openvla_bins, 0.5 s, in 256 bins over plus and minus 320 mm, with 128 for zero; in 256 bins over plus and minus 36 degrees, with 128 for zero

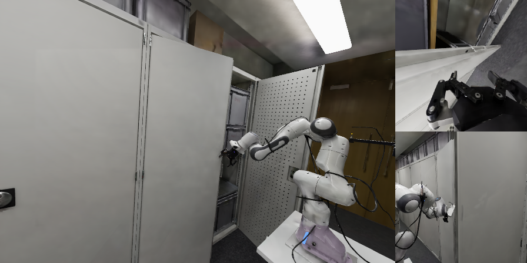R 210 256 1080, -62 69 37, 61 72 -32, 88. Camera 867, 9 -99 -9

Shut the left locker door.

118 125 148 126 133 129 255
